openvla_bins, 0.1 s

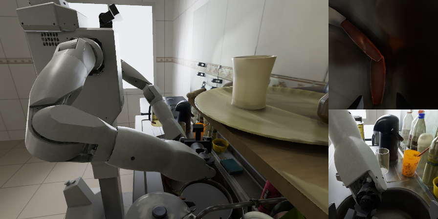R 133 138 742, -1 -26 97, 100 0 1, 89. L 37 395 1002, -31 91 29, -95 -33 2, 32. Camera 784, 0 -94 -34

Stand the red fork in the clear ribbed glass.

128 128 128 128 128 128 255 130 129 126 126 127 126 95
